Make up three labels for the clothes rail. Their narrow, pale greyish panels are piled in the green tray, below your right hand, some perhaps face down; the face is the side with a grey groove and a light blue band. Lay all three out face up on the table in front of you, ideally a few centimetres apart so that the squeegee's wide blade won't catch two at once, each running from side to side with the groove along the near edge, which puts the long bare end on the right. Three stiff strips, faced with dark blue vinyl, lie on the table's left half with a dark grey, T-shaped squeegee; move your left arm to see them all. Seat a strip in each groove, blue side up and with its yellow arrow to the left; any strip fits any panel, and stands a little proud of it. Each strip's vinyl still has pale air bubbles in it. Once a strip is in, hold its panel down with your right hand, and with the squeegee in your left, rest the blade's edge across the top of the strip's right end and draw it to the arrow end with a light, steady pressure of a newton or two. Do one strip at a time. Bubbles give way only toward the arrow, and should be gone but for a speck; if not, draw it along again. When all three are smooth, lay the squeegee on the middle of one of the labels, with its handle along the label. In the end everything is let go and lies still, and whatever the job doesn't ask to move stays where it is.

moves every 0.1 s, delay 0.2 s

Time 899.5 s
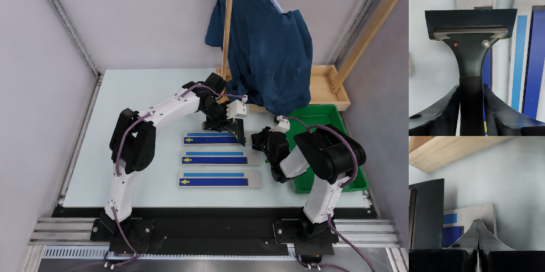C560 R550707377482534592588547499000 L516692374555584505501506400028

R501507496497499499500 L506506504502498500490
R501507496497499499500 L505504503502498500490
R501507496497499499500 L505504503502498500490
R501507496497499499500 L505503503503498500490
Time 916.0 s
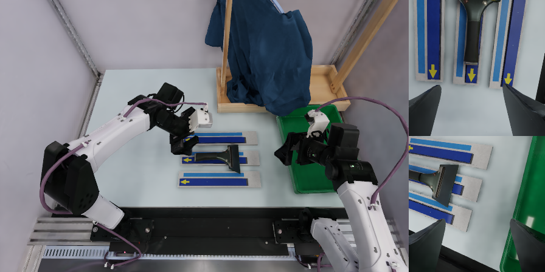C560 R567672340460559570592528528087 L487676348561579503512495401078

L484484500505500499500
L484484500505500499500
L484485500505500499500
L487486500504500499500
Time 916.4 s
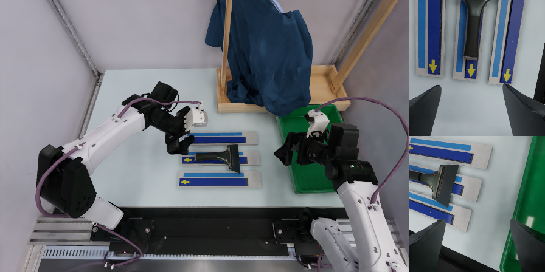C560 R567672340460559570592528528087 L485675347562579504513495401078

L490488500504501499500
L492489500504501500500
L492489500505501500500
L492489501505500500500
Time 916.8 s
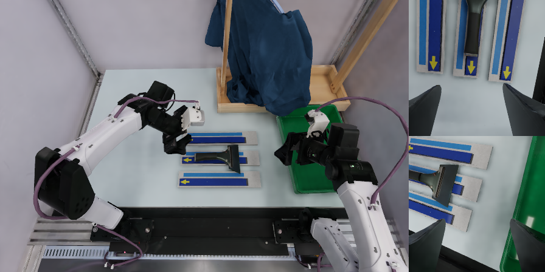C560 R567672340460559570592528528087 L483674347562578504513494401078

L492489501505500500500
L493490501505500500500
L495493501503500500500
L497498501
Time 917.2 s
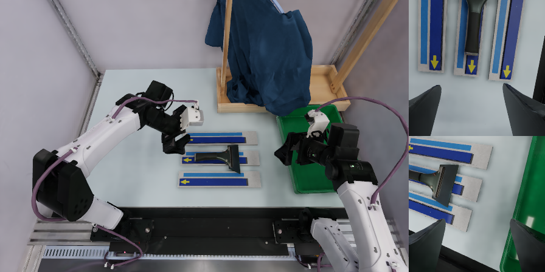C560 R567672340460559570592528528087 L482673347563578505513496401078

L498501501
L499502502
L500502502
L500501502
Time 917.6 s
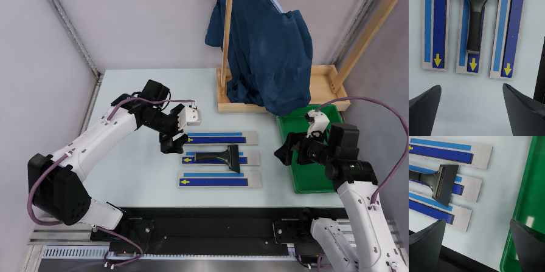C560 R567672340460559570592528528087 L481671347563577507513498401078

L500501502
L500501502
L500501502
L500501502
L500501502
L500501502
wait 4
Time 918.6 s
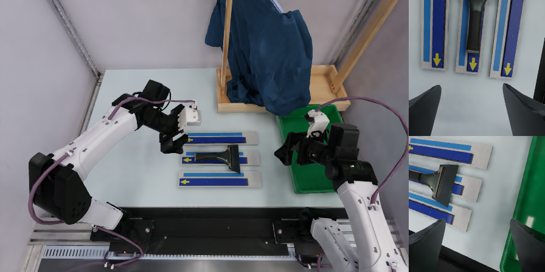C560 R567672340460559570592528528087 L481672347563578506513498401078

hold
hold
hold
hold
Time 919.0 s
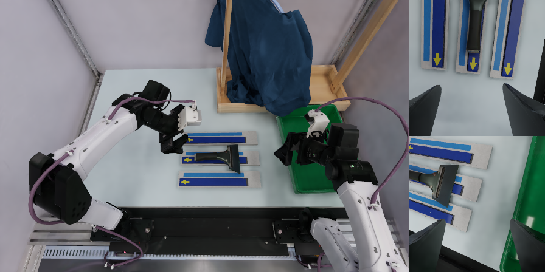C560 R567672340460559570592528528087 L481672347563578506513498401078

hold
hold
hold
hold
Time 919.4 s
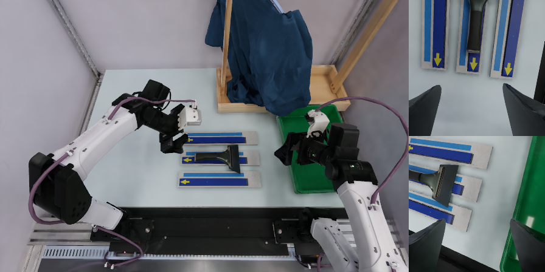C560 R567672340460559570592528528087 L481672347563578507513498401078

hold
hold
hold
hold
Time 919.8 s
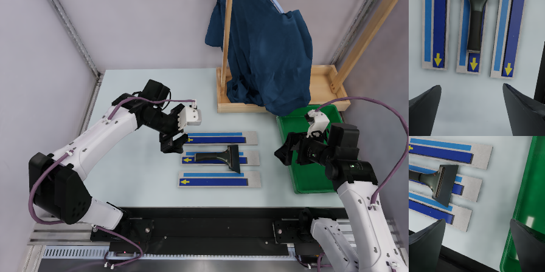C560 R567672340460559570592528528087 L481672347563578507513498401078

done
